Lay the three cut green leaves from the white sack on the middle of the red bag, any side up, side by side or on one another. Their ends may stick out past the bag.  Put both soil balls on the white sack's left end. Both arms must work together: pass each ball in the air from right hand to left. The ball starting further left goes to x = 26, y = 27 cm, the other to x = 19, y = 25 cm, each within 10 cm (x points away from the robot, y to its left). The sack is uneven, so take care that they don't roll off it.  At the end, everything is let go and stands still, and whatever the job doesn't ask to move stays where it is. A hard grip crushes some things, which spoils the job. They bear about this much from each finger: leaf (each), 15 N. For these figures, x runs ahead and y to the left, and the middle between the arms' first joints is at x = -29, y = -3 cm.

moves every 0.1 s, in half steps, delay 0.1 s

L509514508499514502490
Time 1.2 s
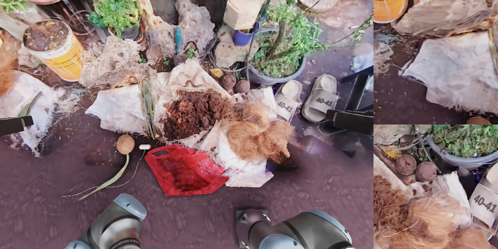C575 R589577278499586550600501500088 L404581273498589546600499506088

L519528518496528505490
L539556535491558508490
L554582551488584511490
L571608565483616514500
L585626576480640517500
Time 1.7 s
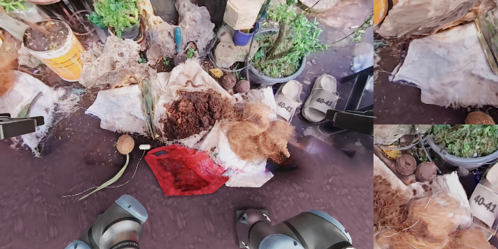C575 R589577278499586550600501500088 L409588278506591542598503480078

L593640583479656519485
L597646586479666522485
L599648591482670524485
L602650593488674527490
L602650596495674527500
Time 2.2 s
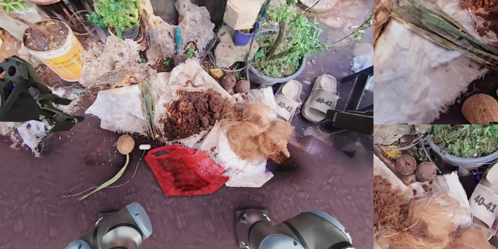C575 R589577278499586550600501500088 L422609290522596519551505414063

L602648596504674527500
L599644596514674527480
L597638596522674526480
L594632594530672523480
L589626593535672521490
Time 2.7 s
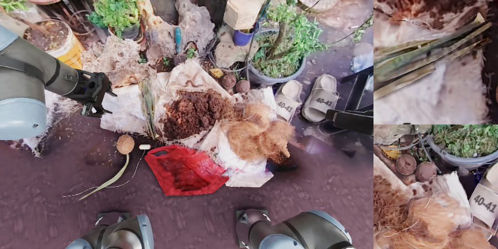C575 R589577278499586550600501500088 L436629304519598505471511405057

L588628592536668520492
L585634592537662518500
L570636582532632514500
L556638573525604511500
L537618552518568507500
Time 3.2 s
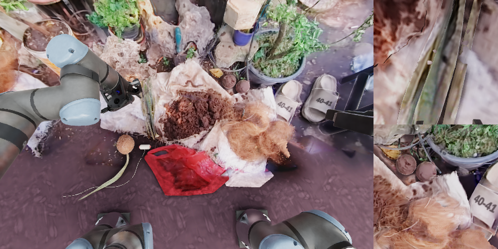C575 R589577278499586550600501500088 L449650319515598510407518467043

L523600538509542505500
L515568523506522502500
L508544512502512501500
L505524507
L503512503
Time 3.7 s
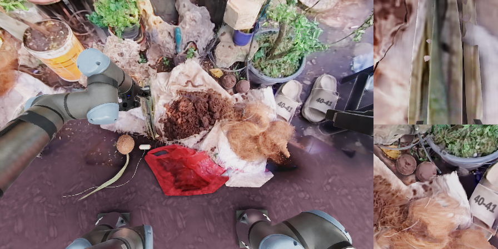C575 R589577278499586550600501500088 L451662323515598512403517484043

L502506501
hold
hold
hold
hold
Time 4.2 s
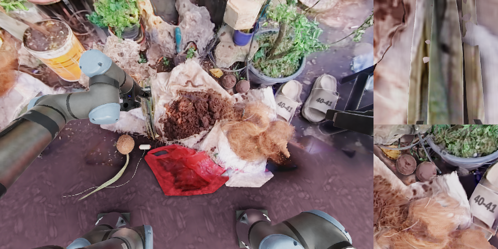C575 R589577278499586550600501500088 L452663324515598511402517485043

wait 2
L502510501498500493500
L503522503497502485500
L506532502496502483500
L506538502496502486500
L507538504498502490500
L509538502497500495500
L506530499
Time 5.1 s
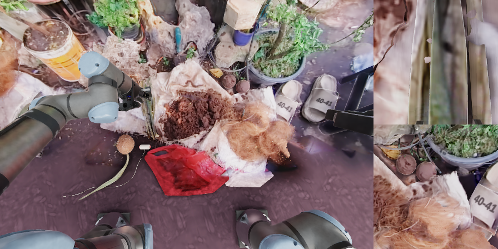C575 R589577278499586550600501500088 L453667324522597510404523486043

L503520500
L501514498
L501508498
L501504498
L501502498
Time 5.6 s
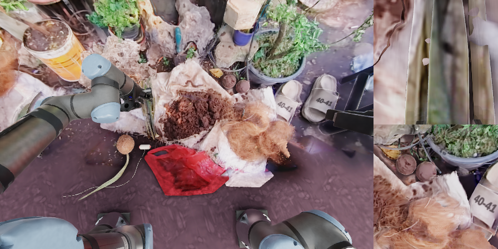C575 R589577278499586550600501500088 L453670325522597509404523486043

hold
hold
L501502498500500500491
L501502498500500500491
L501502498500500500491
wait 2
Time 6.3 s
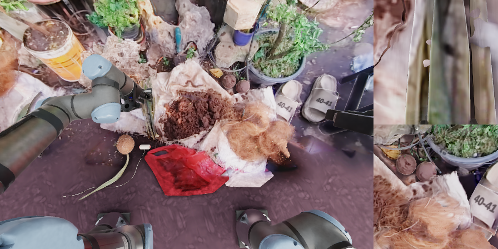C575 R589577278499586550600501500088 L453670324522597509404523486034

hold
hold
L500498500500500500506
L500498500500500500506
L500498500500500500506
L500498500500500500506
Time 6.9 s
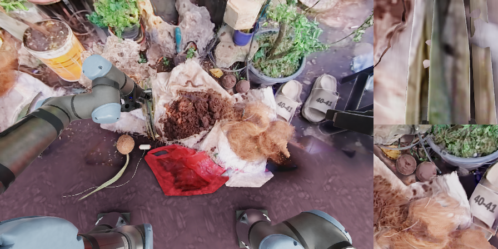C575 R589577278499586550600501500088 L453670324522597509404523486036

hold
hold
hold
L500498500500500500494
L500498500500500500494
L500500500500500500494
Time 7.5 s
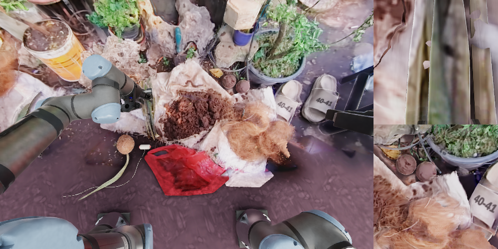C575 R589577278499586550600501500088 L453670324522597509404523485040

hold
hold
hold
hold
L500500500500500500508
L500500500500500500508
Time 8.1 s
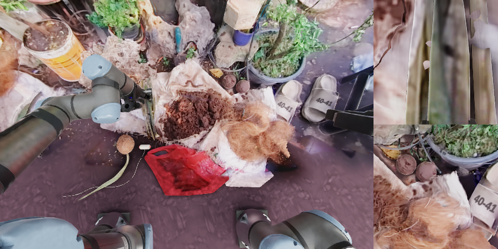C575 R589577278499586550600501500088 L453670324522597509404523485034

L500500500500500500508
L500500500500500500508
hold
hold
hold
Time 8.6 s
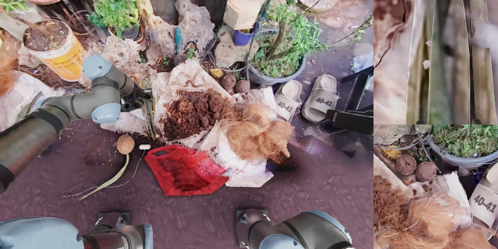C575 R589577278499586550600501500088 L453670324522597509404523485042

L500500500500500500491
L500500500500500500491
L500500500500500500491
hold
hold
hold
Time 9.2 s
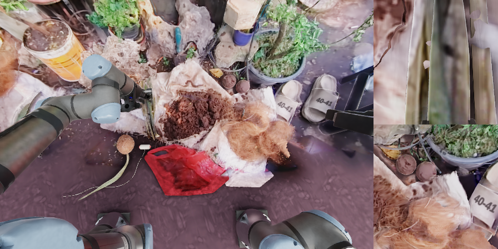C575 R589577278499586550600501500088 L453670324522597509404523485033

hold
L502488486
L504478470
L509462452
L511450437
L521434421
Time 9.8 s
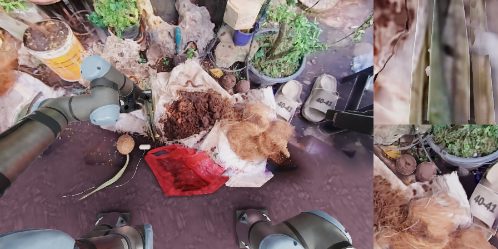C575 R589577278499586550600501500088 L454667321522597509404523486033

L529420407
L529424412
L527432421
L519454446
L512472463
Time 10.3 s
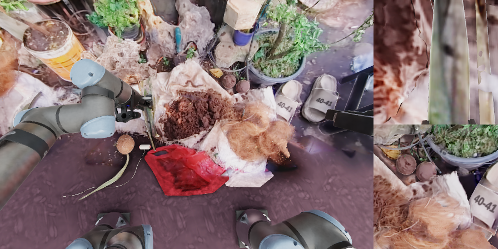C575 R589577278499586550600501500088 L458656309522597509404524486033

L507486480
L503494490
L501498493
L501500496
hold
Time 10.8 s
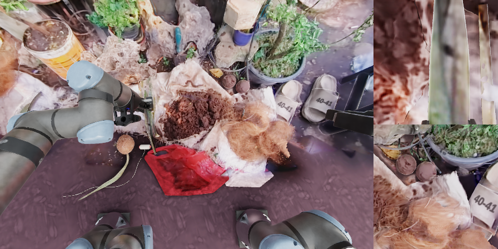C575 R589577278499586550600501500088 L459654307522597509404524486033

hold
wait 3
L504492485500492500500
L512486471499484502500
L524476437495466503500
L537470409491452505500
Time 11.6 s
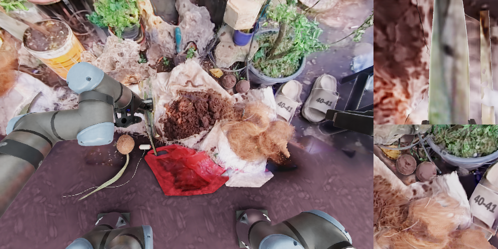C575 R589577278499586550600501500088 L459653305522597509404523483033

L555478372486432507500
L568488343484418510500
L581502322481406510500
L587514312481400510500
L592522306480396512500
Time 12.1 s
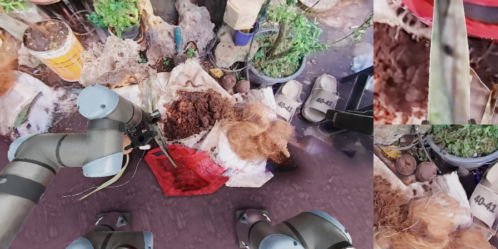C575 R589577278499586550600501500088 L468651285515599508416517449033

L593526301480396512500
L592528303480396512500
L592528303480398512500
L581540325484412510500
L572552349487426510500
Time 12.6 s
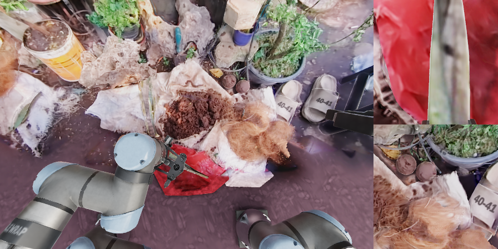C575 R589577278499586550600501500088 L484655253505600502458504409033

L555574384492448506500
L541590414495466503500
L528590442497482503500
L518584463499490502500
L511570478
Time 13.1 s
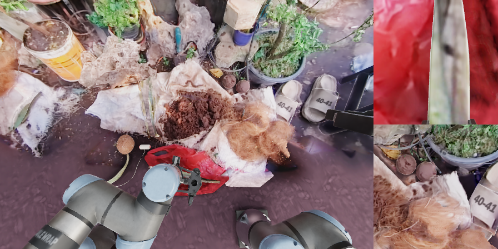C575 R589577278499586550600501500088 L491666238502600499479500402033

L507558488
L505540494500500500518
L503526497500500500518
L501514498500500500518
L500506500500500500518
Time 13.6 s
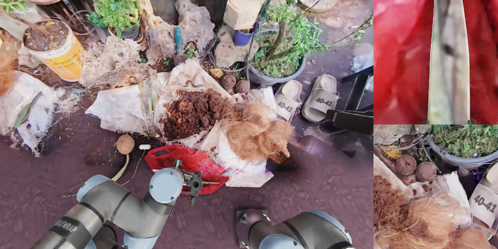C575 R589577278499586550600501500088 L491673237502600499480500402044

L500504500500500500506
hold
hold
hold
hold
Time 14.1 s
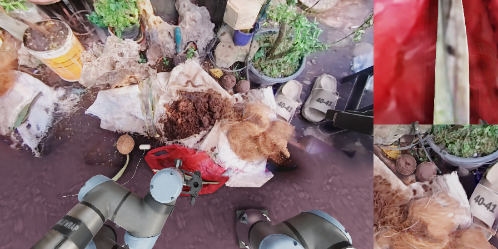C575 R589577278499586550600501500088 L491674237502600499480500402051

hold
L500480500
L500460500
L492428516500508500500
L486402532501514498500
L463396576503534500500
L443398614504550501500
L425410649507566501490
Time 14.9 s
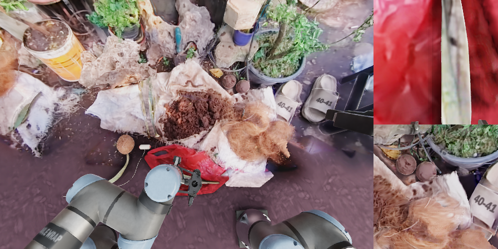C575 R589577278499586550600501500088 L489662242502600499471500404051

L413422675509578502490
L409440693509584502490
L409456703509588502490
L412476711509590502500
L417494715510590503500
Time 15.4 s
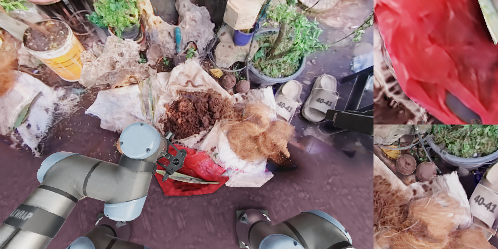C575 R589577278499586550600501500088 L478653266501600503438503421041

L421510719510590503500
L427520721510590503500
L430528721509590502500
L431532719509588502500
L439542697506574502500
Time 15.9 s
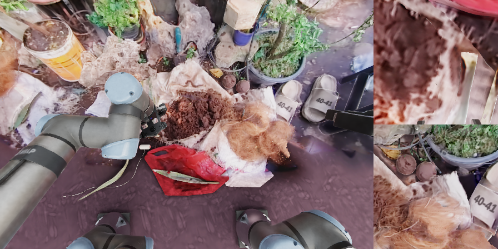C575 R589577278499586550600501500088 L465655302502600507407505462041

L445552675506560502500
L458552634504540501500
L469550599503524500500
L480536564503512500500
L489522538501506498500
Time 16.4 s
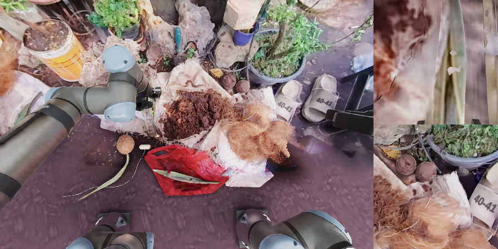C575 R589577278499586550600501500088 L459662324503600508401505487041

L493512520
L497504510
L498502506
L499500504
hold
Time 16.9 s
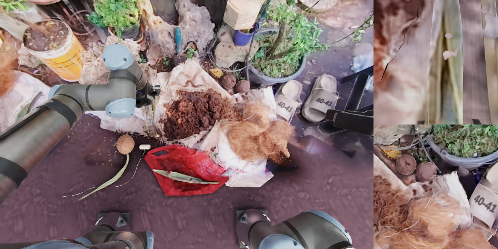C575 R589577278499586550600501500088 L458664326504600508401505488041

hold
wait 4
L502510501
L505522504
L505532504
L505540504
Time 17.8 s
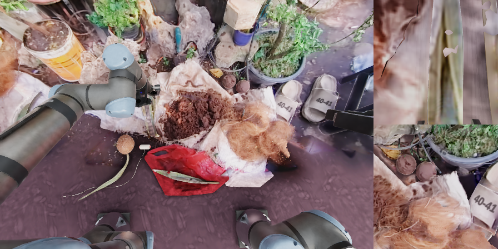C575 R589577278499586550600501500088 L458665327504600509401505488041

L503542503
L503540503
L503530500
L503522500
L501514498
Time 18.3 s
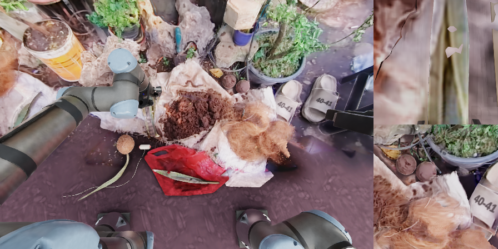C575 R589577278499586550600501500088 L458670328504600509401505488041

L501508498
L501506498
L500504497
L500502497
L500502497
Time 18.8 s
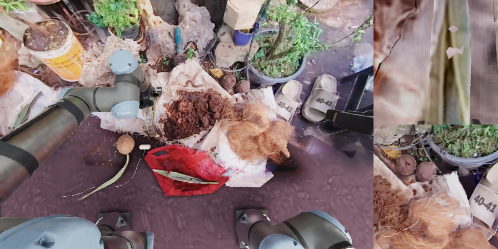C575 R589577278499586550600501500088 L458671328504600509401505488041

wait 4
L502498501501500498491
L502498501501500498491
L502498501501500498491
hold
hold
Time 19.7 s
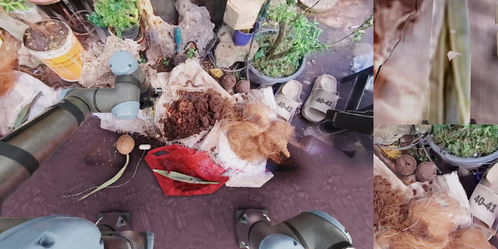C575 R589577278499586550600501500088 L459671327505600509401506488032

hold
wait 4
L498500499500500500506
L498500499500500500506
L500502500500500500506
L500506500500500500506
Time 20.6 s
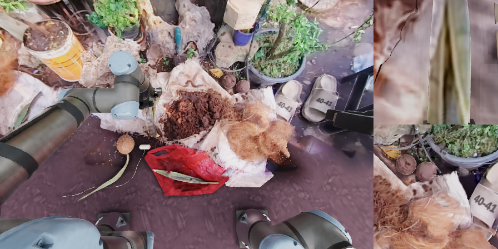C575 R589577278499586550600501500088 L458671328505599509401506488036

L500506500
L501506498
L501506498
L501504498
L501504498
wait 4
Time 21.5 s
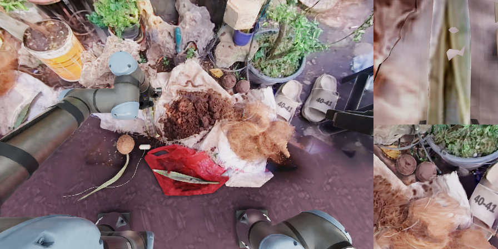C575 R589577278499586550600501500088 L459672327505599509401506488038

hold
hold
hold
L500500500500500500493
L500500500500500500493
L500500500500500500493
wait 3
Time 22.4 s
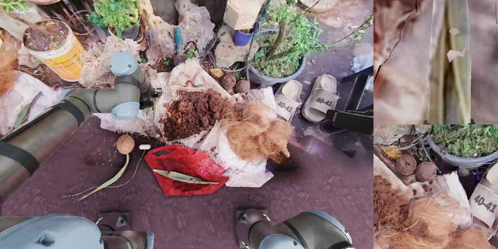C575 R589577278499586550600501500088 L459672327505599509401506488032

hold
L502488486
L503476471
L506460453
L510446441
L519428424
L526416410
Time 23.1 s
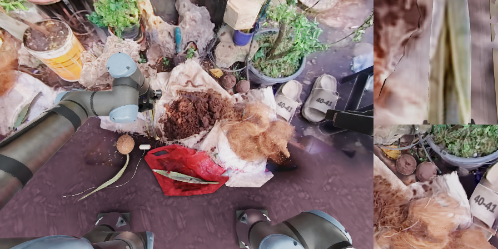C575 R589577278499586550600501500088 L459668323505599509401506488032

L527420415
L524428424
L518450447
L510468466
L505482481
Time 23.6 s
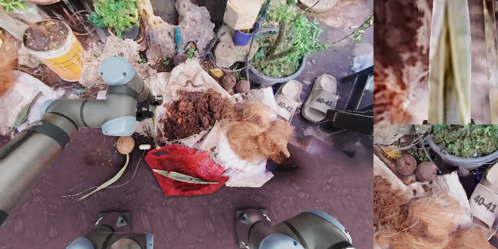C575 R589577278499586550600501500088 L463657311505599509401506488032

L502490491
L501494496
hold
hold
hold
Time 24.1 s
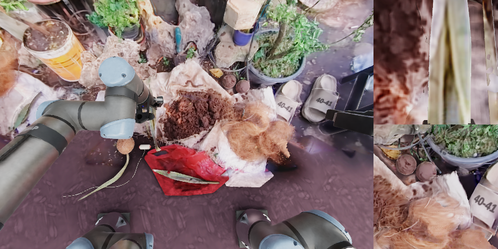C575 R589577278499586550600501500088 L463656310505599509401506488032

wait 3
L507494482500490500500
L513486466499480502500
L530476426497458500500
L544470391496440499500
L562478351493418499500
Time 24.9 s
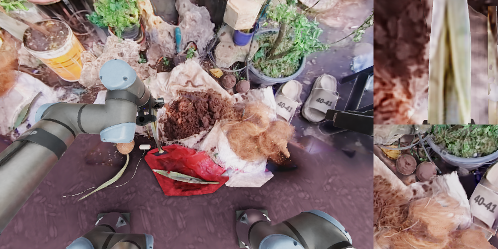C575 R589577278499586550600501500088 L466654304504600509403506477032

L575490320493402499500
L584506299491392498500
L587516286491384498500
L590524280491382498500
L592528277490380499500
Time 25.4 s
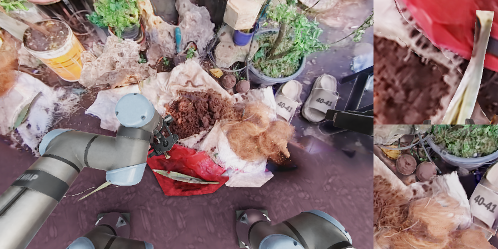C575 R589577278499586550600501500088 L476653279501600506424505435031

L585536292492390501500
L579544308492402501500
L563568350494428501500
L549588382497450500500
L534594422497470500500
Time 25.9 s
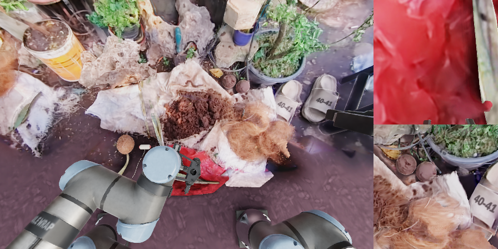C575 R589577278499586550600501500088 L490660248499600502471501404031

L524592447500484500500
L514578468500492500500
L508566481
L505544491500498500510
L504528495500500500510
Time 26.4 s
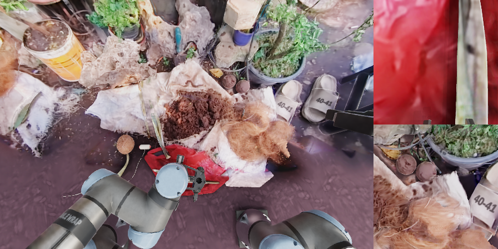C575 R589577278499586550600501500088 L493672241499600501478501403031

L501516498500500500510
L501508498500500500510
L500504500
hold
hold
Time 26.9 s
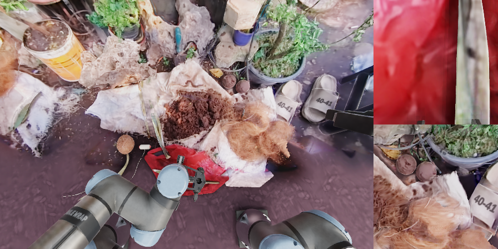C575 R589577278499586550600501500088 L493674241499600501478501403041

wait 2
L500482500
L500464500
L495430509499504502500
L493400520497510503500
L475388558492530506500
L457384592485550511500
